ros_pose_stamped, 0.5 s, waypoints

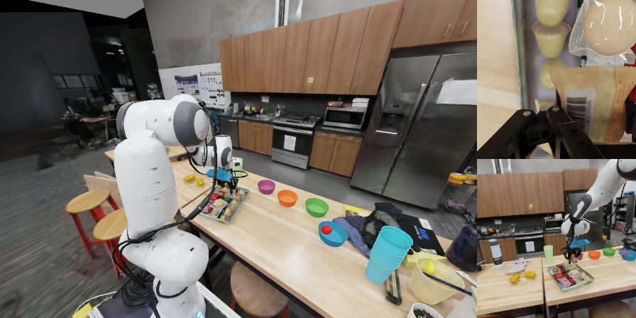R 490 154 107, -1 0 -100, -9 100 0, 48. Camera -127 -335 701, 75 49 -44, 52 -85 -5
pose: {position: {x: 0.4905, y: 0.1538, z: 0.1070}, orientation: {x: 0.043, y: -0.999, z: 0.000, w: 0.005}}
gripper: {position: 0.0484}

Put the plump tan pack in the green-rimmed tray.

pose: {position: {x: 0.4950, y: 0.1519, z: 0.0648}, orientation: {x: 0.059, y: -0.998, z: 0.001, w: 0.003}}
gripper: {position: 0.0621}
